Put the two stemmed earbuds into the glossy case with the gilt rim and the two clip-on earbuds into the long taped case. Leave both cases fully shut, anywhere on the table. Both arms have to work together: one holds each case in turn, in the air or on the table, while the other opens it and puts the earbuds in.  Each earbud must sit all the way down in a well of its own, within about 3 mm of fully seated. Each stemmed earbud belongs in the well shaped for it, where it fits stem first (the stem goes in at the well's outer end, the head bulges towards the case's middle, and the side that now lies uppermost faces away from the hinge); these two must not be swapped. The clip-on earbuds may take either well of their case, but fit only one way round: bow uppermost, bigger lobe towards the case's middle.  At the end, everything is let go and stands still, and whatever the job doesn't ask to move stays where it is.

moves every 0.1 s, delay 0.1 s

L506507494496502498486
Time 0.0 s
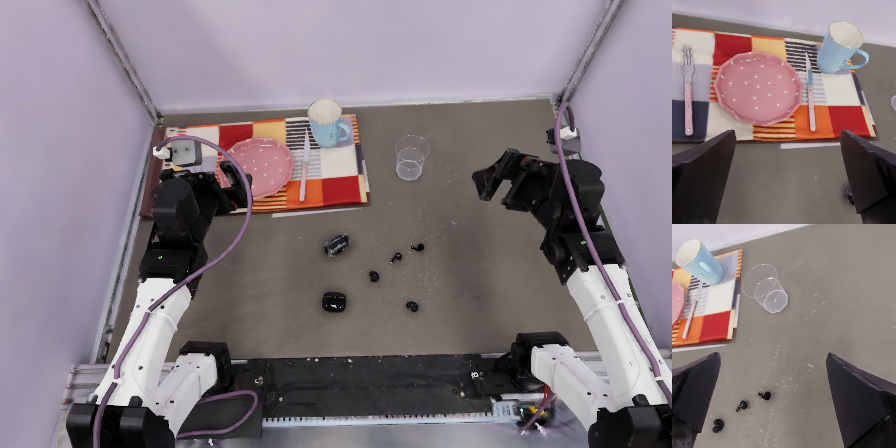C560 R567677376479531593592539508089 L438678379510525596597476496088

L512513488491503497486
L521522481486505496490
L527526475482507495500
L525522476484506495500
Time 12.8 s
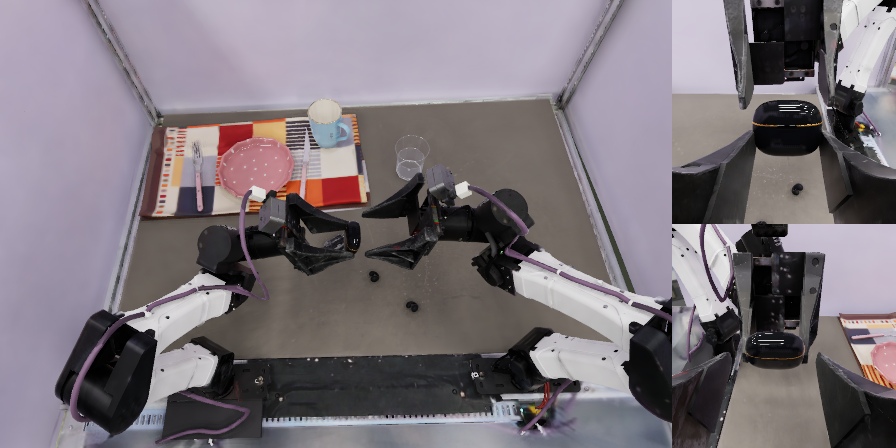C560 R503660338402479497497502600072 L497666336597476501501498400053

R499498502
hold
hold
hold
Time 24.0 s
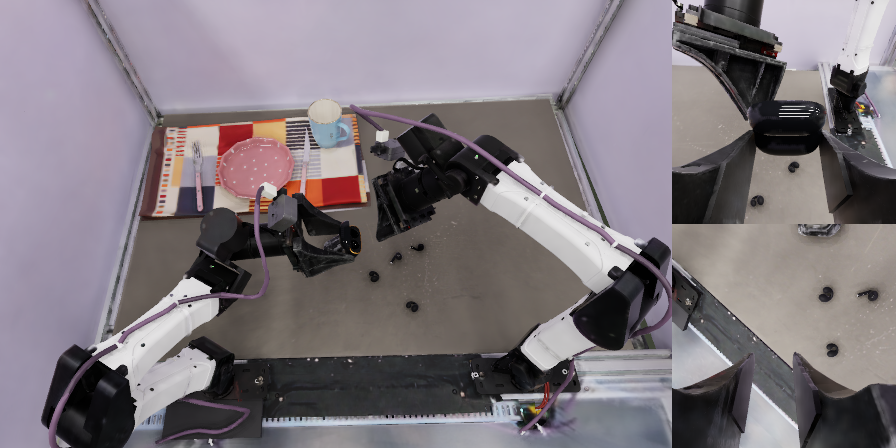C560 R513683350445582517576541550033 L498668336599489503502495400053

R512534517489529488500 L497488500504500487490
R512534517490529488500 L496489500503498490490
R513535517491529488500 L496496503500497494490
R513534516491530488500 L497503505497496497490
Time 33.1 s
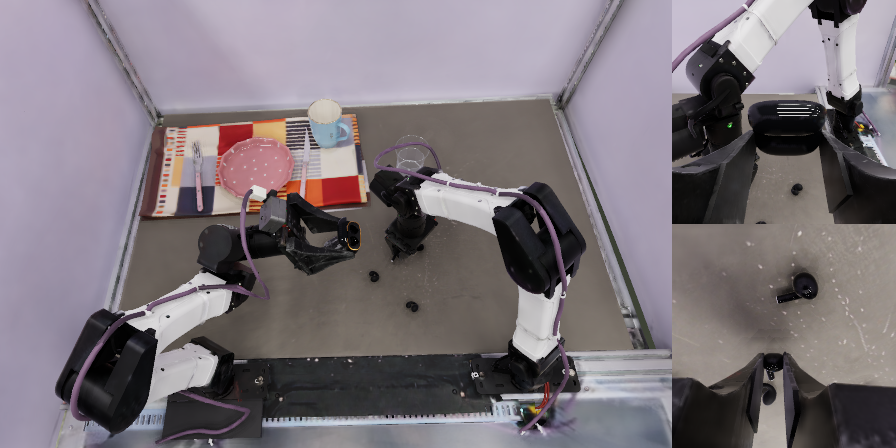C560 R526731361509598515573504432017 L497666337597476501500498400053

R490458494512487524500
R486463496514485524500
R484464497515484525500
R484461499517484525500
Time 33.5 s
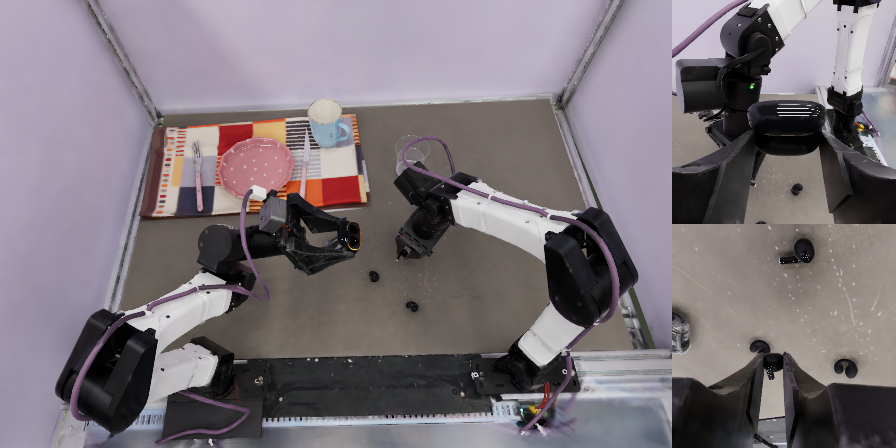C560 R527722357488597523577523441017 L497666337597476501500498400053

R483459501519484525500
R482457501520483524500
R482458500521483523500
R482457500522482522500
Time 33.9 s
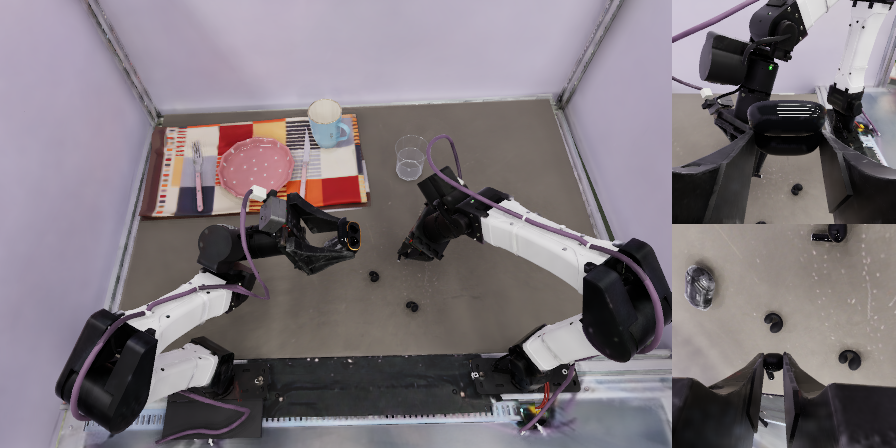C560 R526716355469590530577542453017 L497666337597476501500498400053

R483457500523482522500
R483456500524482522500
R483455500525482521500
R484454499526482520500
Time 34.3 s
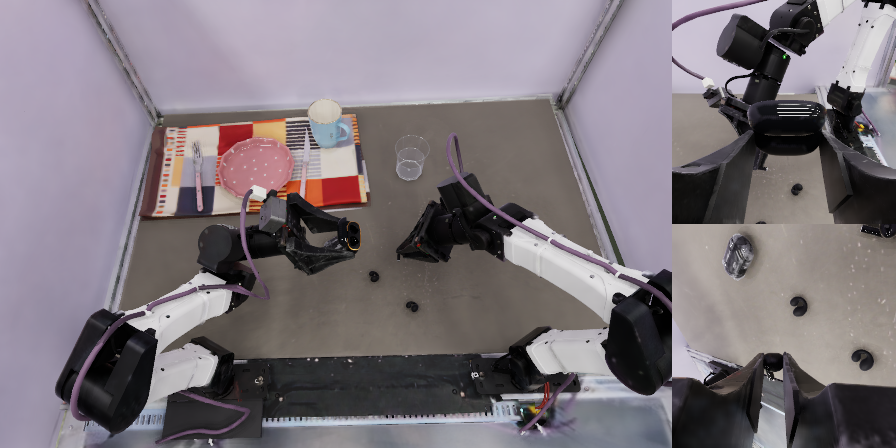C560 R524709353448576538573563473017 L497666337597476501500498400053

R484453499527482520500
R485452498528482519500
R485452497528482519500
R485451496529482518500
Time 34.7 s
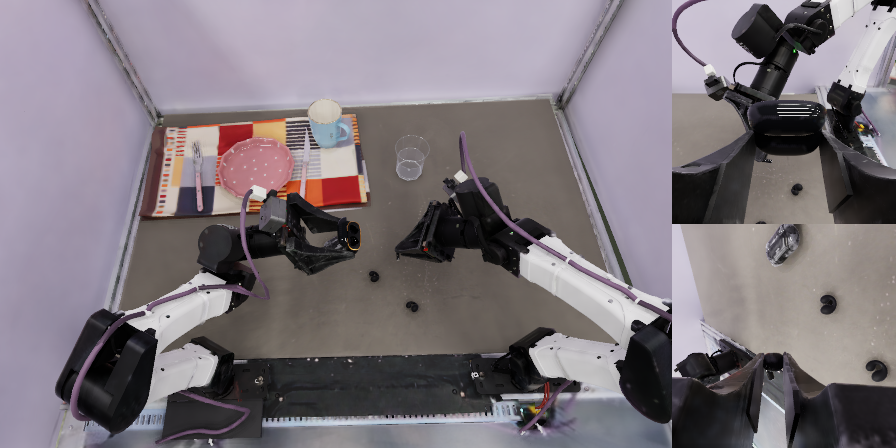C560 R522702351432561541565576496017 L497666337597476501500498400053

R486451496530483518500
R487451495531483517500
R488451494532483517500
R489450494533484516500
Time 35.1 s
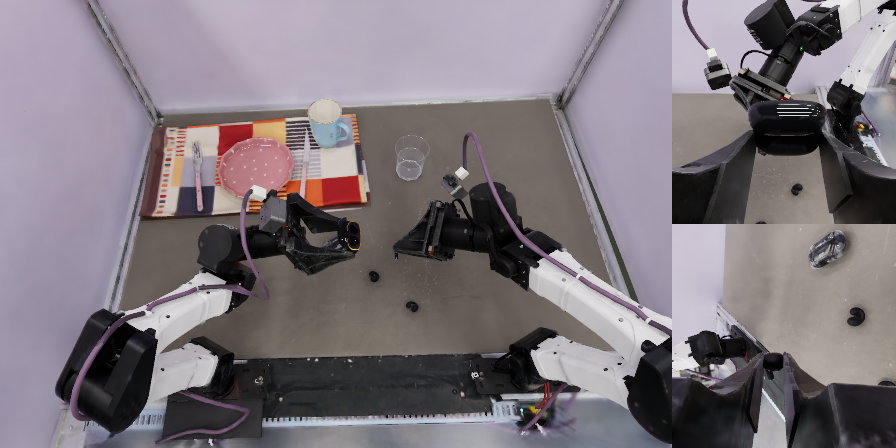C560 R520695349420543542554582519017 L497666337597476501500498400053

R489450493534484515500
R490449492534484515500
R491449491535485514500
R492450490535485514500
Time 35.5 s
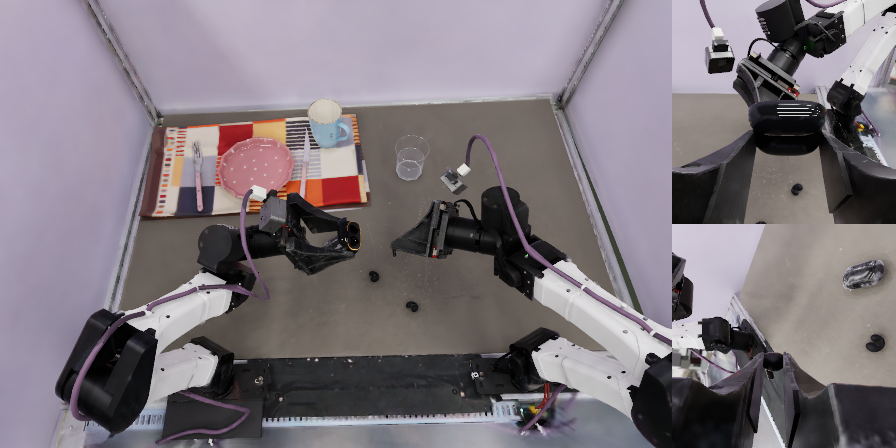C560 R518687347411525539541580543017 L497666337597476501500498400053

R493451488536486513500
R494451488536486513500
R494452487536487512500
R495452486537487512500
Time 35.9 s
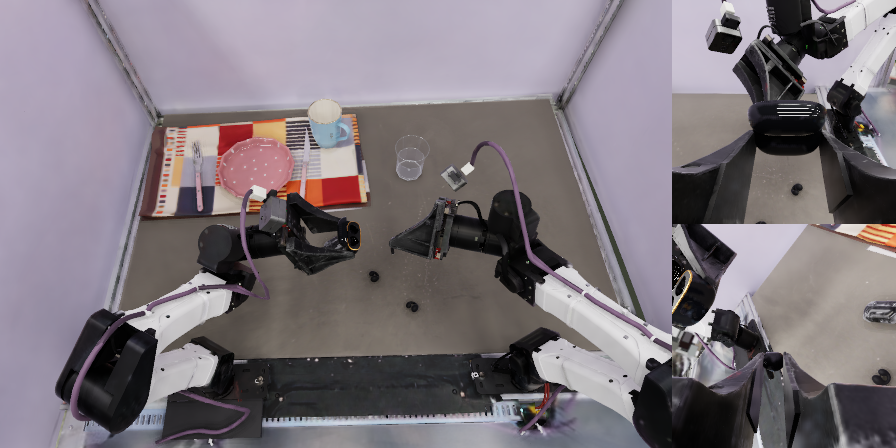C560 R516681345406510533530572563017 L497666337597476501500498400053

R496453486537488511500
R496454485537488511500
R496455484537489511500
R497457484537490510500
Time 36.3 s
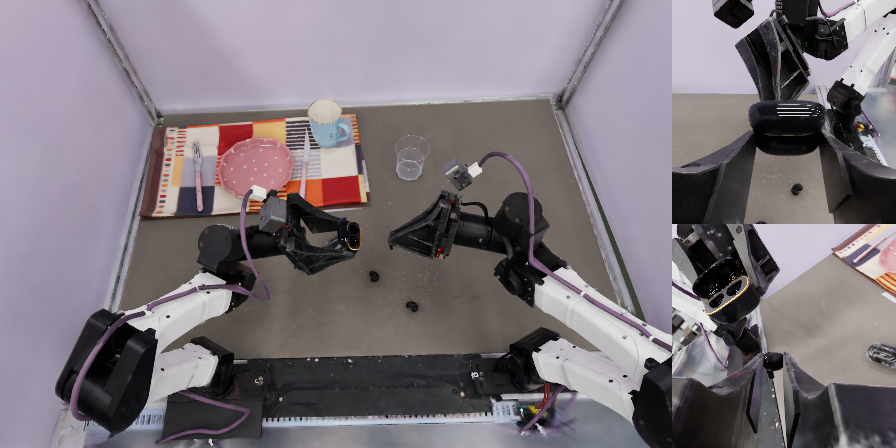C560 R514671343403493523516552584017 L497666337597476501500498400053

R497462485534491509500
R498469487528493507500
R498472488525493506500
R498473488523494506500
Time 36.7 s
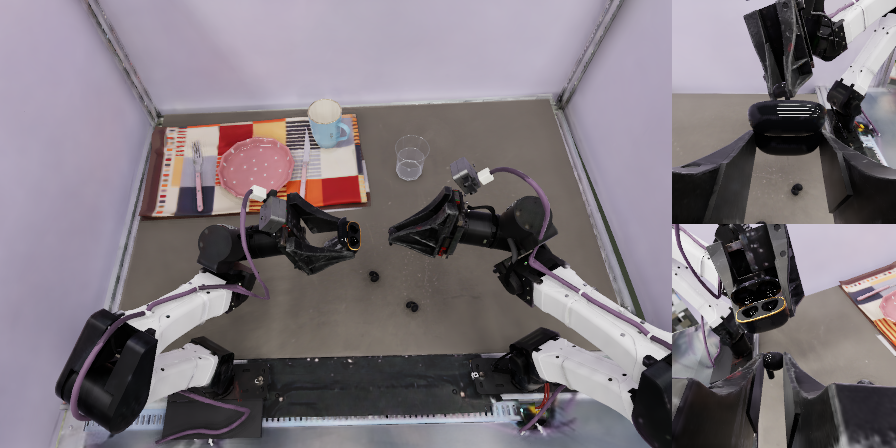C560 R514665340402483513507531595017 L497666337597476501500498400053

R498474489522494506500
R498474489521495506500
R498476490517496505500
R498476490517496505500
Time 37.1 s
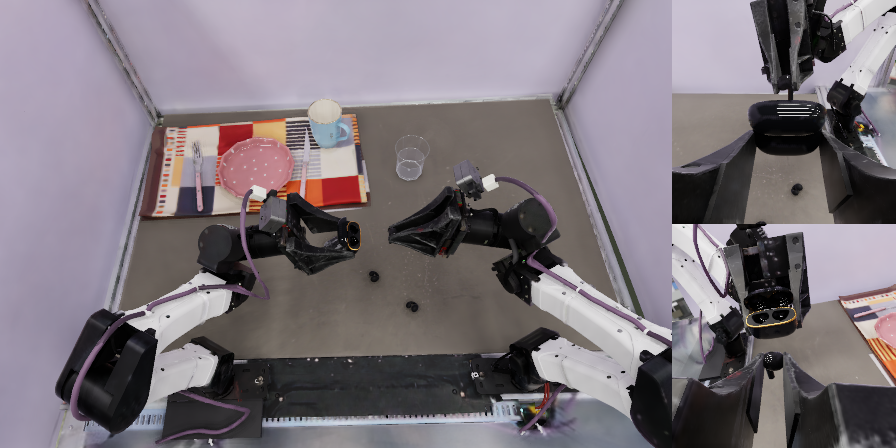C560 R514662339402479507503518598017 L497666337597476501500498400053

R498475489517496505500
R498475490516496505500
R498477491513496504500
R498479493511497504500
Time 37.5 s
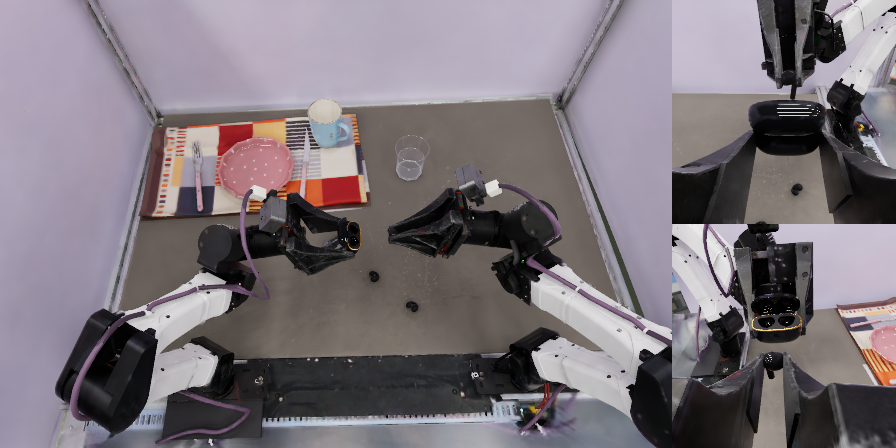C560 R514661338403477503501510600017 L497666337597476501500498400053

R498479494509498504500
R498479494509498504500
R499479494508498504500
R499481495507498504500
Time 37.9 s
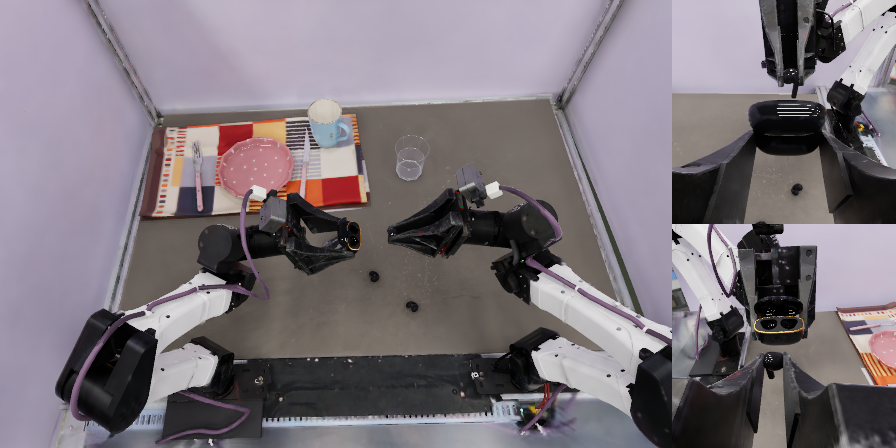C560 R513659337403476501500506600017 L497666337597476501500498400053

R500487497505499502500
R500494498
hold
hold
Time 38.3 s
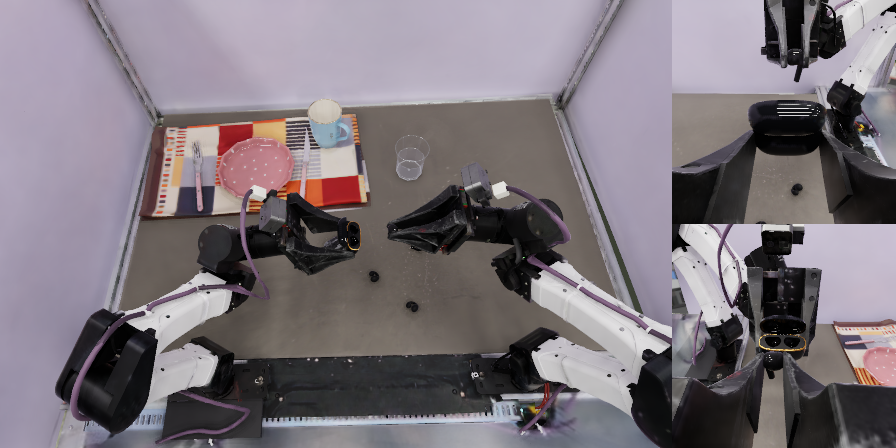C560 R513655336404474498498500600017 L497666337597476501500498400053

R500502500
R500502500
R500502500
hold
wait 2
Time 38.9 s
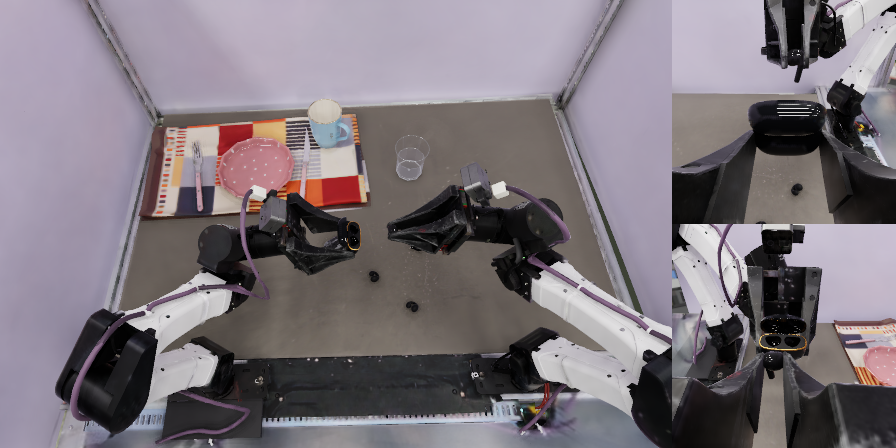C560 R513655336403474498498501600017 L497666337597476501500498400053

hold
hold
R494500500
R488499499500500501500
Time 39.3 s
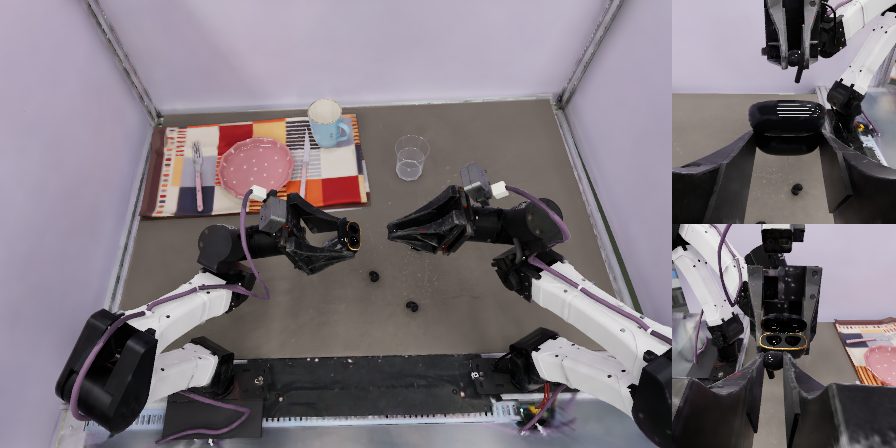C560 R513655336403474498498501600017 L497666337597476501500498400053

R480498500
R475496505499503502500
R480498510498505501500
R481499512498506501500
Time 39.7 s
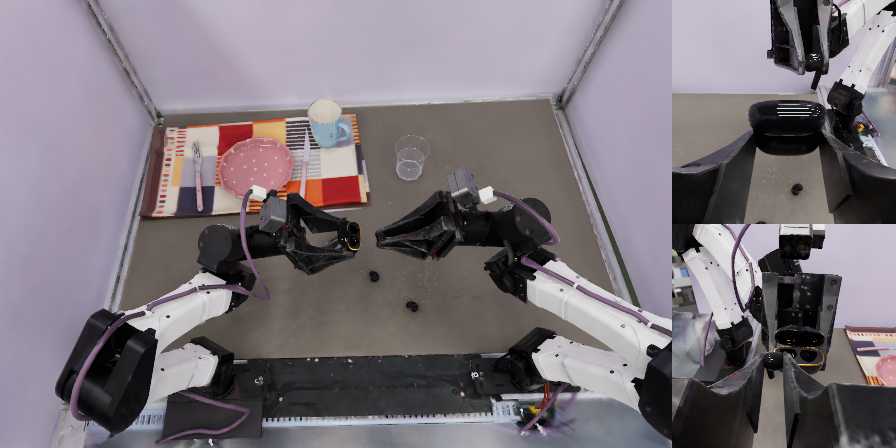C560 R508654332404474493493500600017 L497666337597476501500498400053

R484499513498507501500
R485499511499506501500
R487500511499505501500
R489501511499505501500
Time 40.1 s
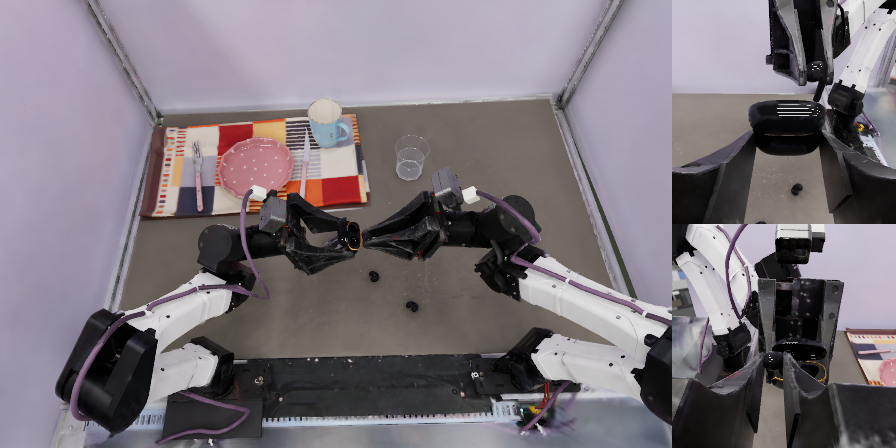C560 R502654332404474494494501600017 L497666337597476501500498400053

R489500510499505501500
R492499508500504501500
R494500508500504501500
R495503508500504501500
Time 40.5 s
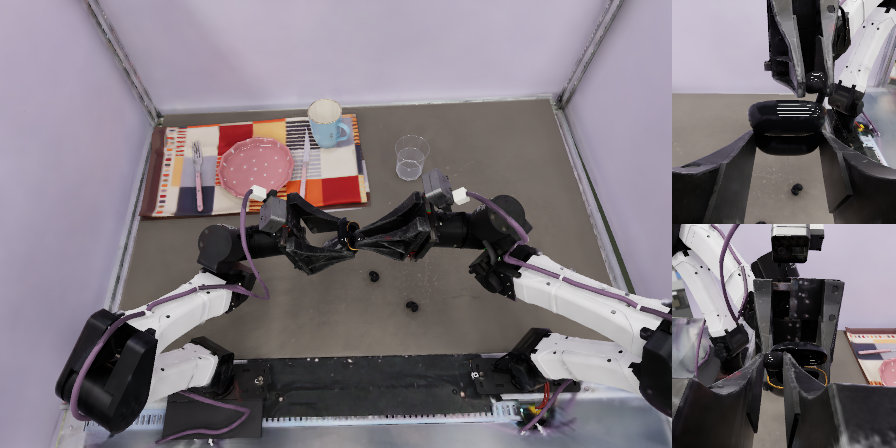C560 R500655333404474495495501600017 L497666337597476501500498400053

R495504508499504501500
R496505507500503501500
R498505507500503501500
R499504506500503501500
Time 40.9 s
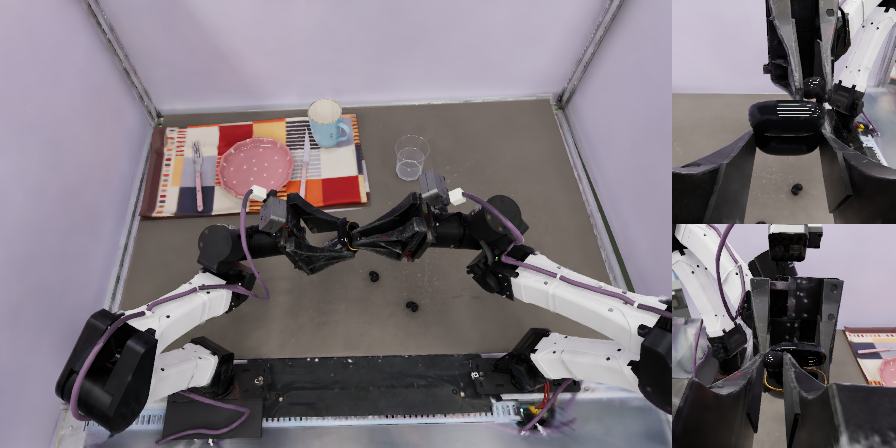C560 R499656333403474496496501600017 L497666337597476501500498400053

R499504506500503501500
R499504506500503501500
R499504506500503501500
R499504506500503501500
R499504505
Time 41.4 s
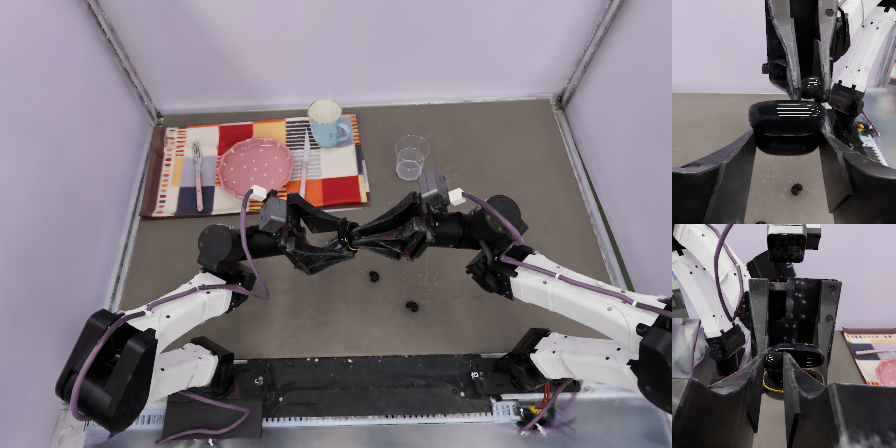C560 R498656334404474497496501600017 L497666337597476501500498400053

R500504503
R500503501
hold
hold
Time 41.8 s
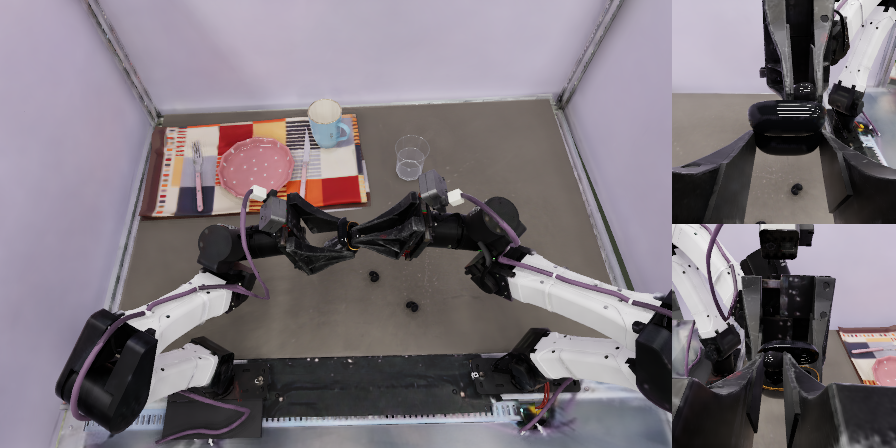C560 R498657335404473499499501600017 L497666337597476501500498400053

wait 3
R500502500
R500503500
R499505500
R499505499
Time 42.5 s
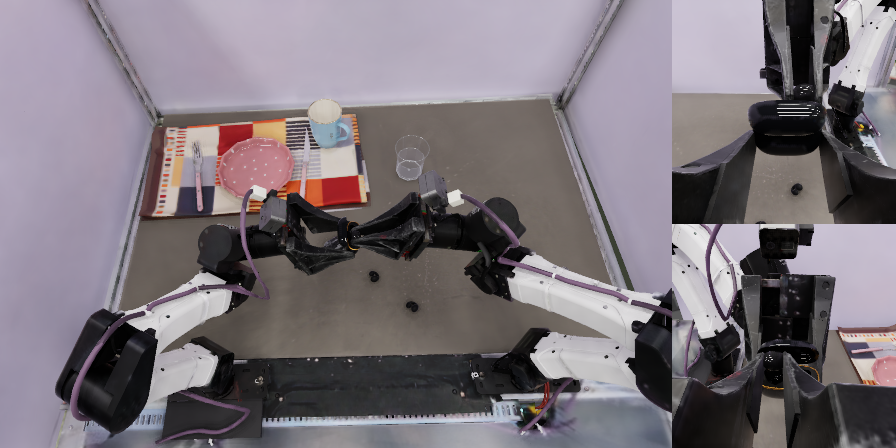C560 R498657335404473499499501600017 L497666337597476501500498400053

R499504499
R499504499
R500503500
hold
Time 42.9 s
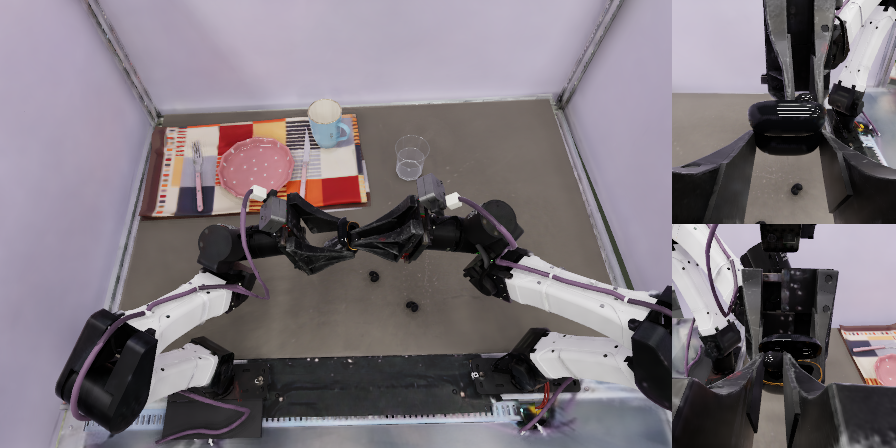C560 R498659335404474499498501600017 L497666337597476501500498400053

hold
hold
hold
R500499500499500500514
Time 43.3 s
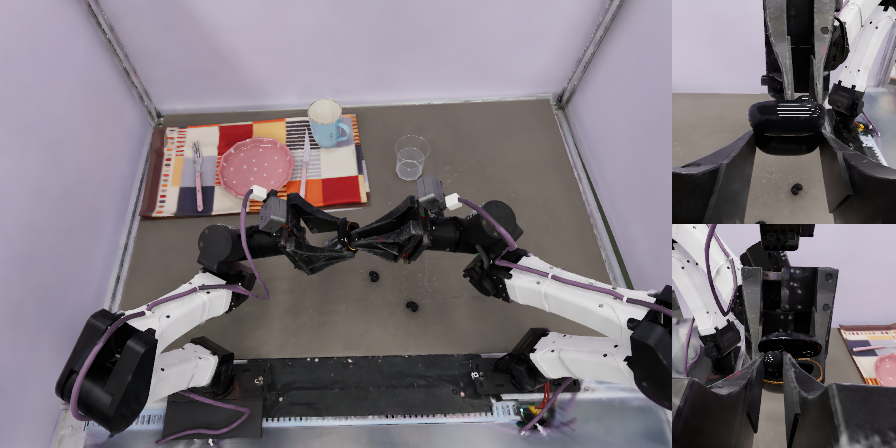C560 R498659335404474499498501600017 L497666337597476501500498400053

R500499500499500500509
R500499500499500500507
hold
hold
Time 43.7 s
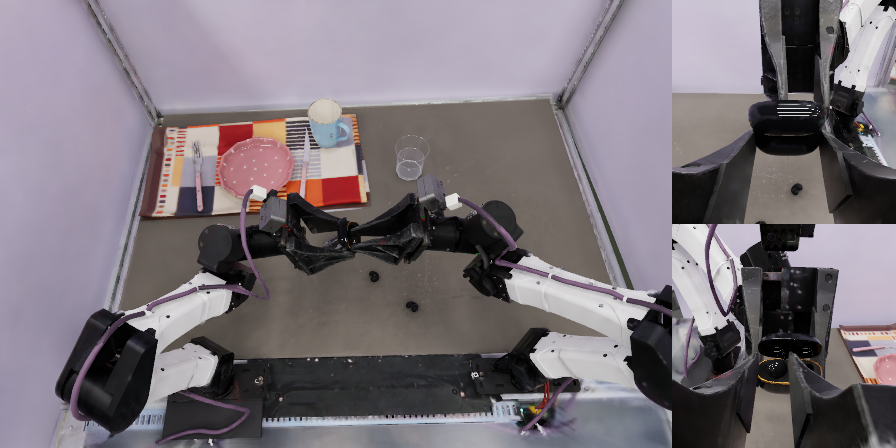C560 R498659335404474499498501600026 L497666337597476501500498400053

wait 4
R502496500
R503493500
R510491502500500495500
R518487505501501490500
R526493509500501483500
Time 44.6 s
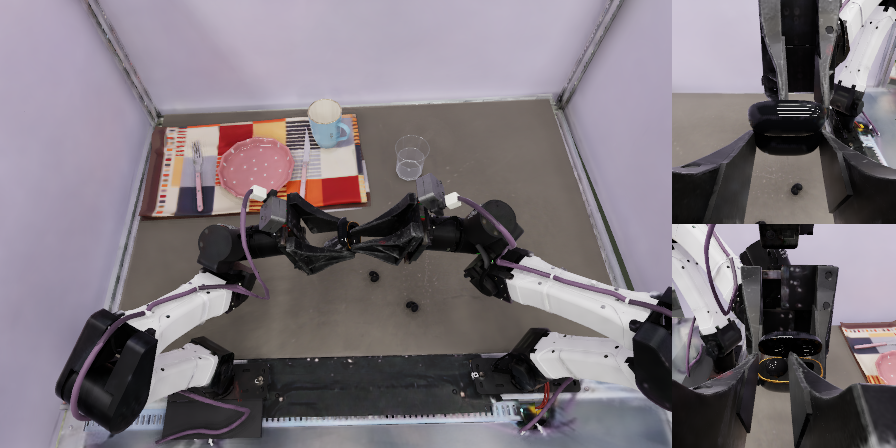C560 R498659335403475499498502600026 L497666337597476501500498400053

R531503512499501477500
R528527513494503474508
R524547513489505472508
R516546506490503478506
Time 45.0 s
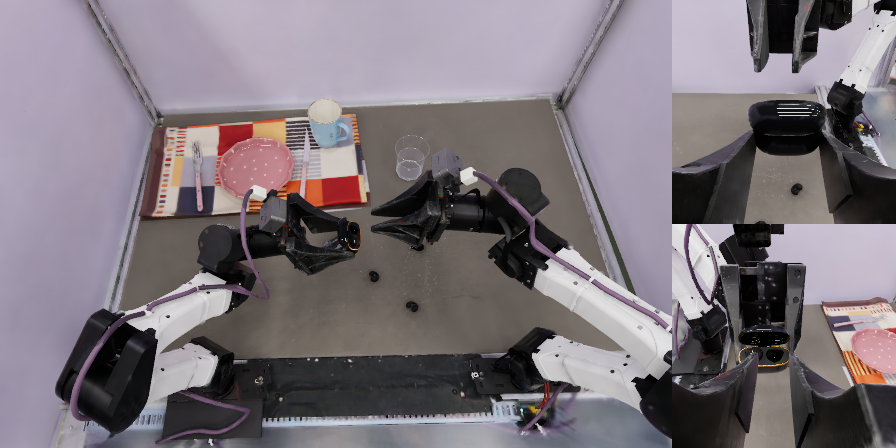C560 R507655341401491507507502600030 L497666337597476501500498400053

R516545506491505479500
R516539510493508480500
R514527511497507485500
R515530515497508483500
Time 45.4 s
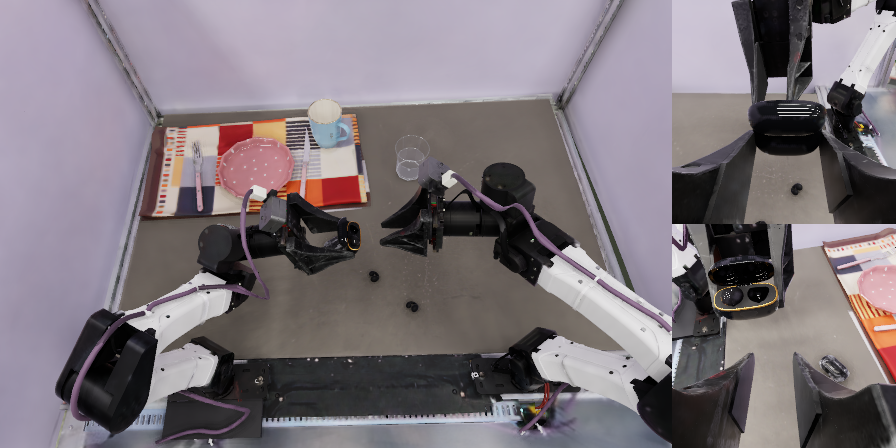C560 R511669343402513513514511598033 L497666337597476501500498400053

R516534517496509480500
R518539520496509476500
R519542521496509474500
R520543520496507472500
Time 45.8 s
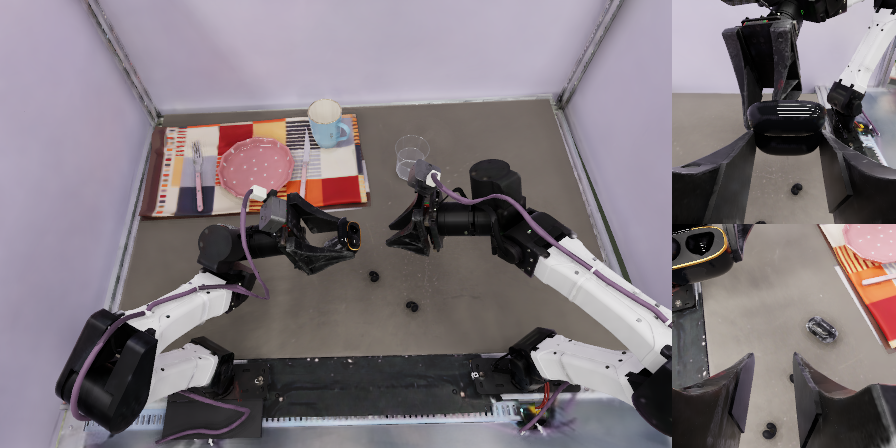C560 R514679348408532521526512596033 L497666337597476501500498400053

R521543519496505472500
R521541518496503471500
R521540517496502471500
R520539516496500471500
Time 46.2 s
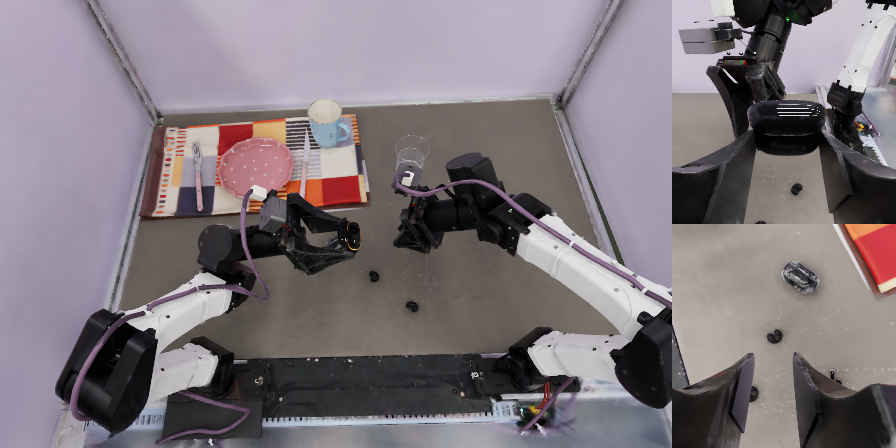C560 R519693354422558524536510593033 L497666337597476501500498400053

R519538515496498472500
R518537513496495472500
R518536512496494472500
R518534512495493472500
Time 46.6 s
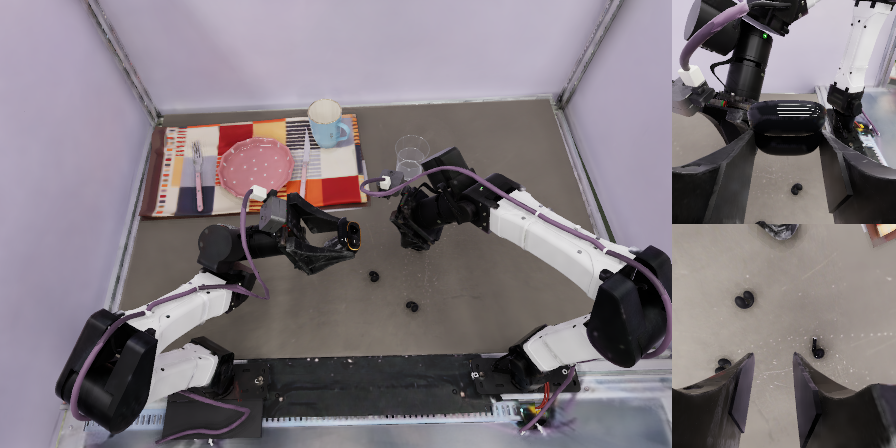C560 R524706359442579521539504592033 L497666337597476501500498400053

R517534511495492473500
R518533511494490473500
R517531509493490475500
R514522506494491481500
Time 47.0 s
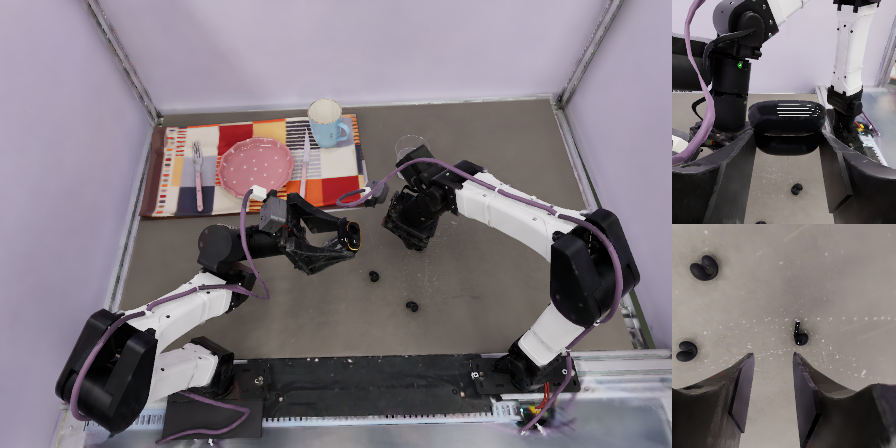C560 R528718364465593514534499594033 L497666337597476501500498400053

R513517504495492484500
R511513502495492487500
R509511502495492488500
R507512501494493489500
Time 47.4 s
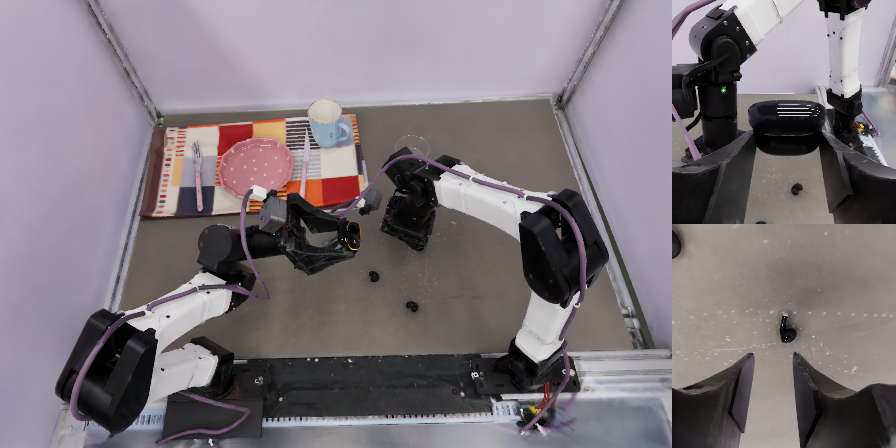C560 R531724367480598509529498596033 L497666337597476501500498400053

R507510499494494491500
R506508498495494492500
R505506498495494493500
R505506498495494493500
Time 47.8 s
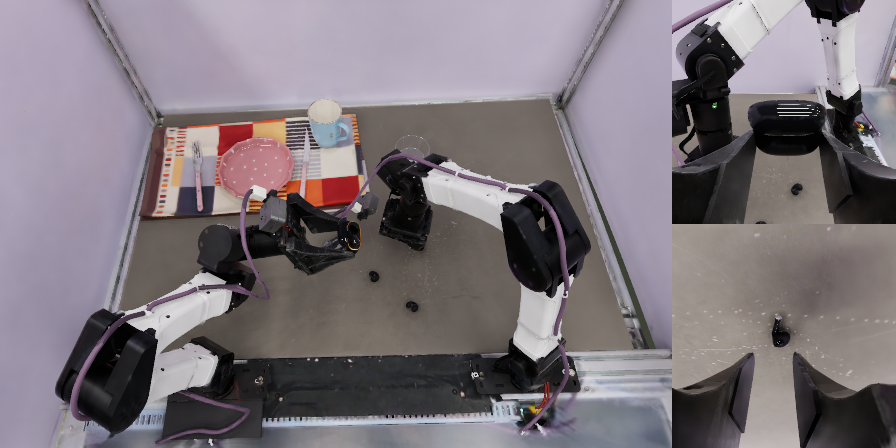C560 R532728368488599505525498597033 L497666337597476501500498400053

R505507499495494493500
R504505497495495495500
R503502496495496497500
R502499495496497498500
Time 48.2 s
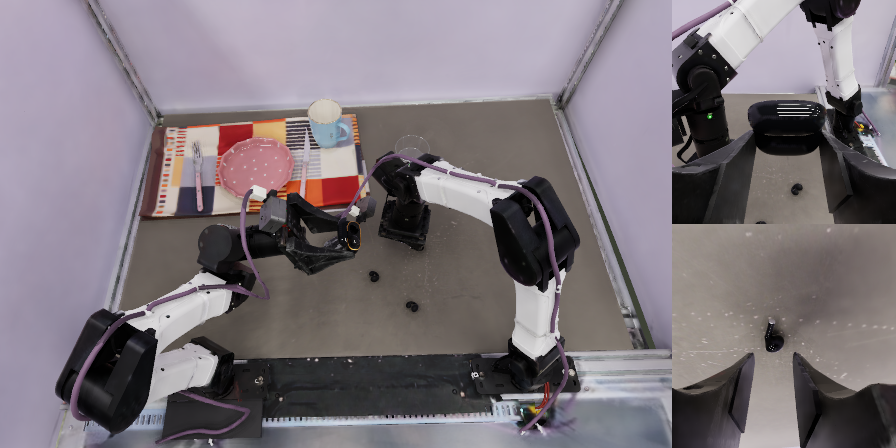C560 R533731369493600504522498598033 L497666337597476501500498400053

R501498496496497499500
R501499496496498499500
R501499495496498499500
R501500495497498500500
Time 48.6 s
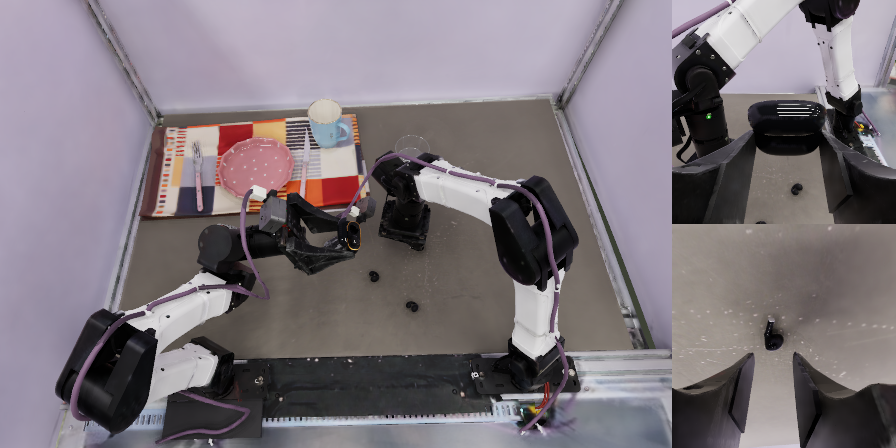C560 R533730369494600503521498598033 L497666337597476501500498400053

R501500495497498500500
R500500497
R500500498
hold
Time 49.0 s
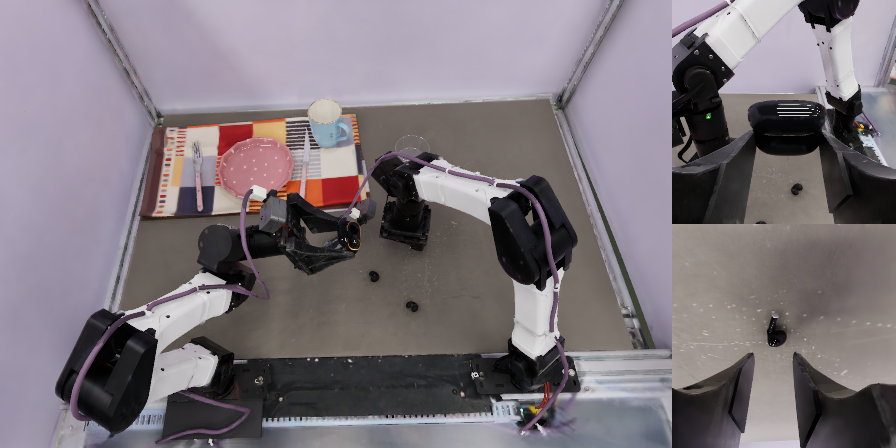C560 R534730368496600501519500598033 L497666337597476501500498400053

R498500500
R498500500
hold
hold
hold
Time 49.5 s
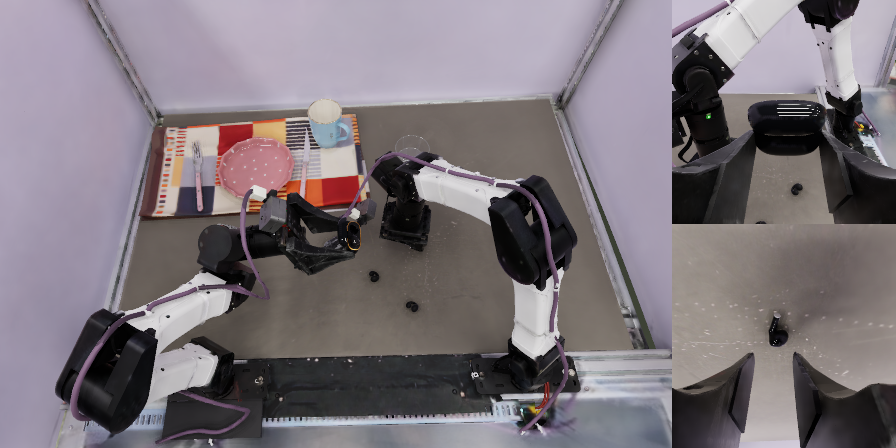C560 R534730368495600500519500598033 L497666337597476501500498400053

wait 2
R501503502501499500500
R503505503501498500500
R505510504501496500500
R506514503500496500500
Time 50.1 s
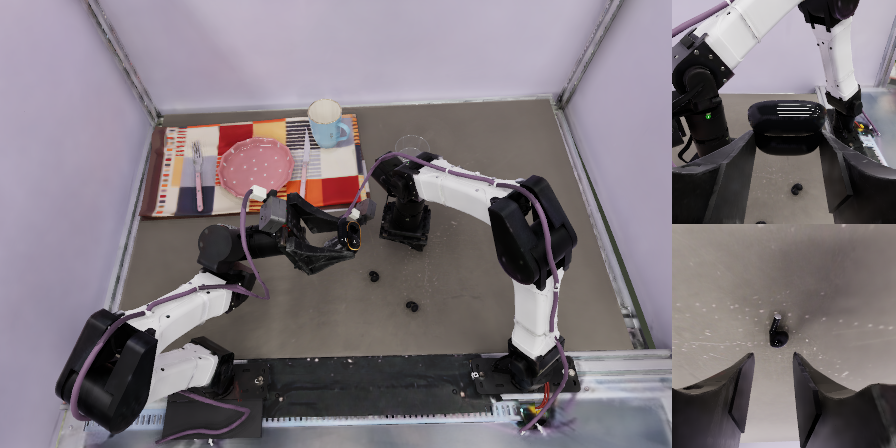C560 R533730368495600500518501598033 L497666337597476501500498400053

R507515502500496499500
R507517500
R506516499
R505516499
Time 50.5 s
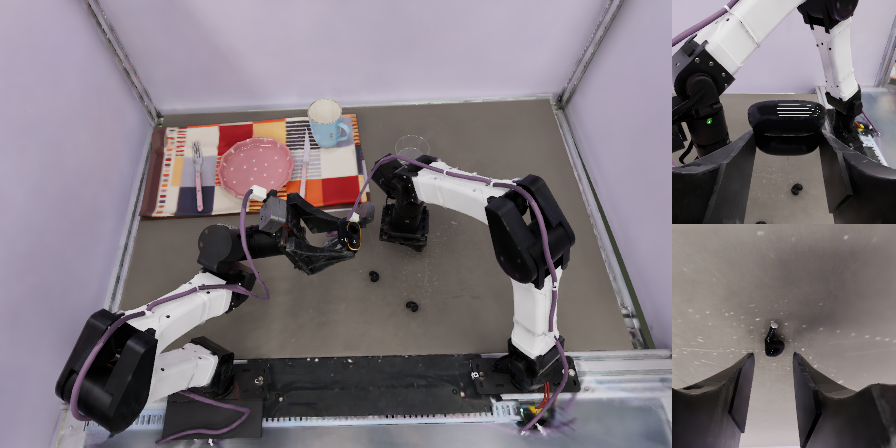C560 R533733369494600501514500599033 L497666337597476501500498400053

R505514498
R505514498
R506513498
R506512498
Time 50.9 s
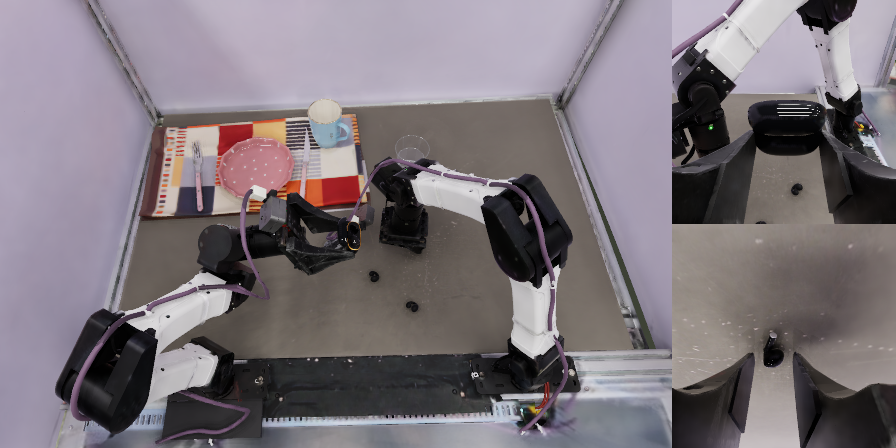C560 R533735369494600501513500599033 L497666337597476501500498400053

R507510498
R506508498
R507506498
R507506498
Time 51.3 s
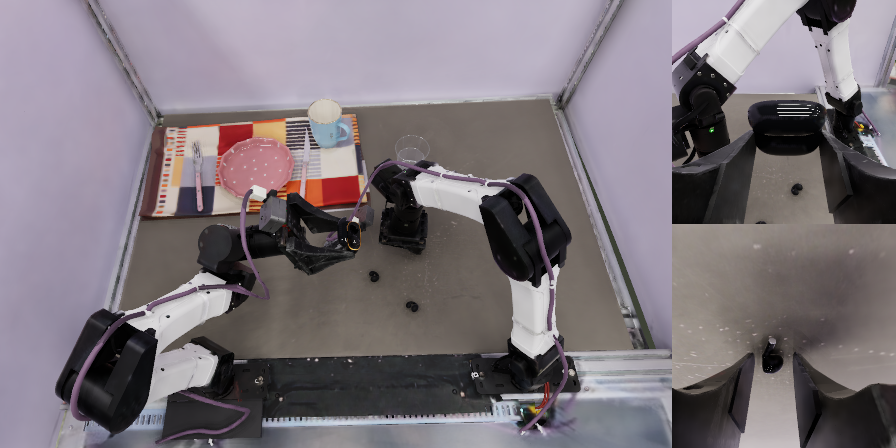C560 R533736369494600501513500599033 L497666337597476501500498400053

R507506498
R506505498
R504503499
R503502501
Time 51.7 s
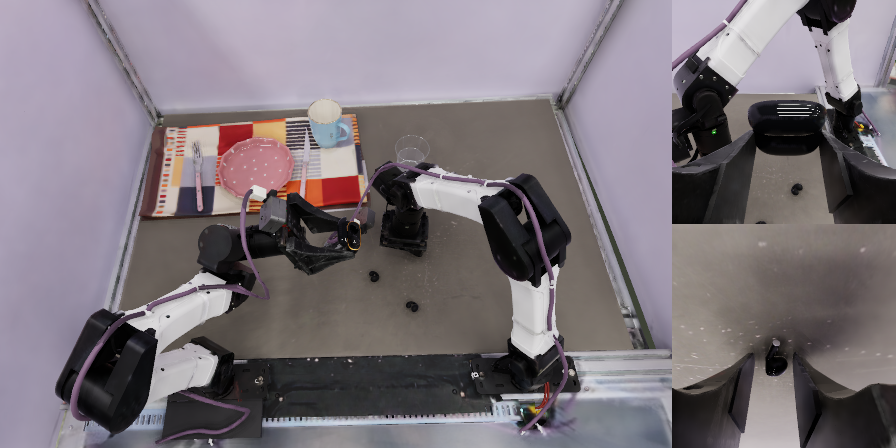C560 R534738368495600500513501599033 L497666337597476501500498400053

R502500501
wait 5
R501499500
R501499500500500500478
R501499500500500500478
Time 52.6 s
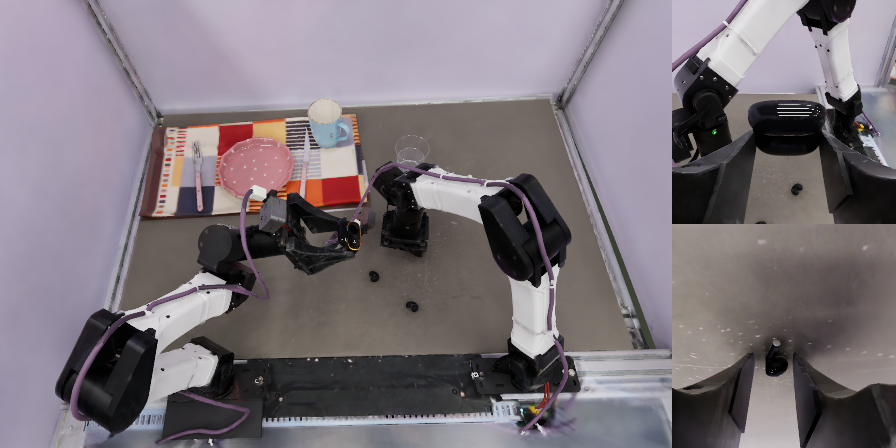C560 R534738368495600500513500599031 L497666337597476501500498400053

R500499499499500500484
R499499497499500500495
R499499497499500500495
R499499497499500500495
R499499497499500500505
R500499497
R500499498
R500499498
R500495498
R500492498
R500490497499493500500
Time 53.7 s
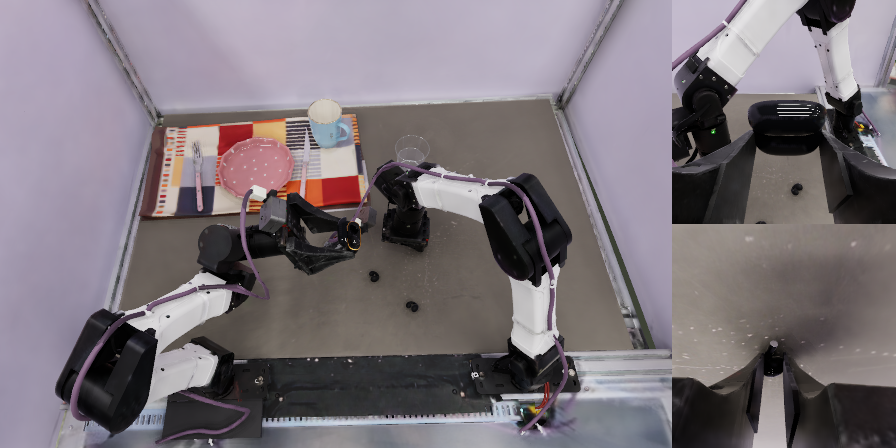C560 R534738369495600502514499599017 L497666337597476501500498400053

R498488500500486501500
R496488502502479502500
R494489503503474503500
R493489503503471504500
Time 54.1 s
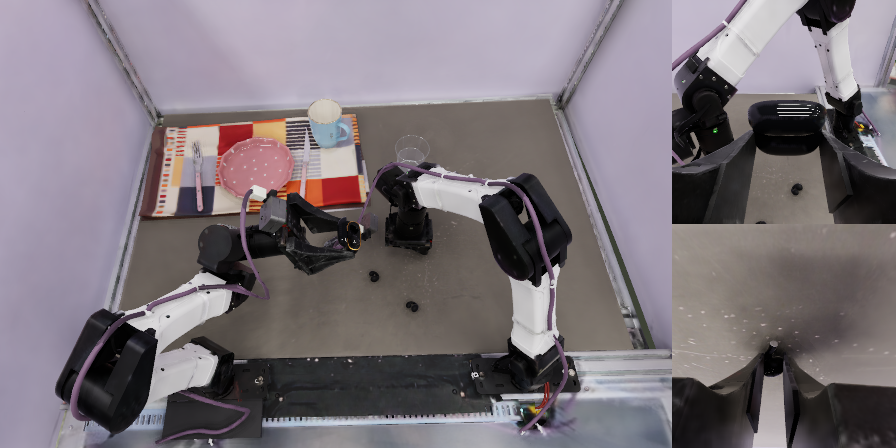C560 R536738367498600497504503600017 L497666337597476501500498400053

R493489502503470504500
R492490502503469504500
R492490502503468504500
R492491502503468504500
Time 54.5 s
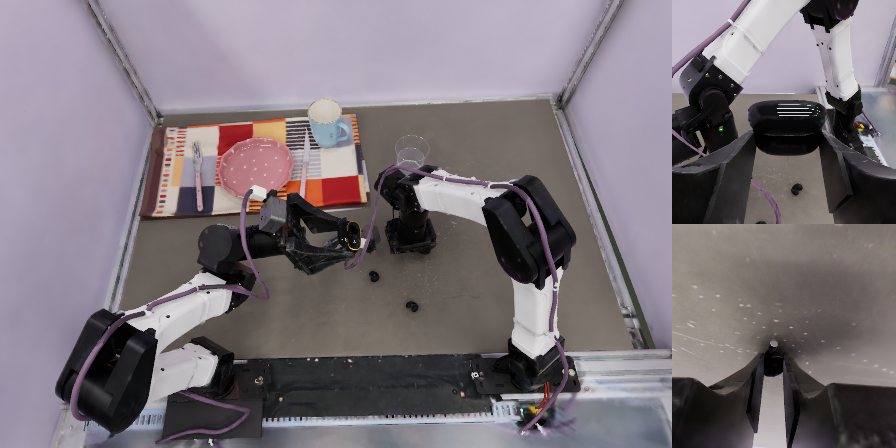C560 R537737366498600495479505598017 L497666337597476501500498400053

R492491502504468505500
R492493502504470505500
R491494503504471505500
R489496506505478505500
